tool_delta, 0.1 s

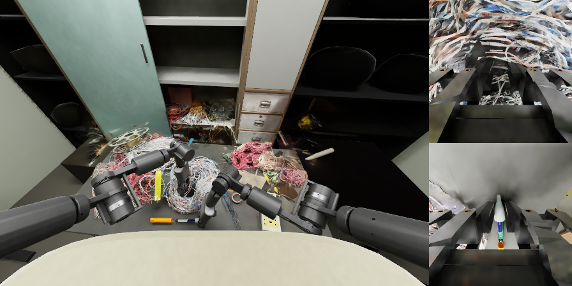R -72 780 272, -27 96 1, -2 1 -100, 17. L -168 782 463, 0 100 0, 31 0 95, 23. Base. Camera 800, 0 68 73, 100 0 0

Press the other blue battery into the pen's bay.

R500500500500500500483 L502500502501500500516 B500500500
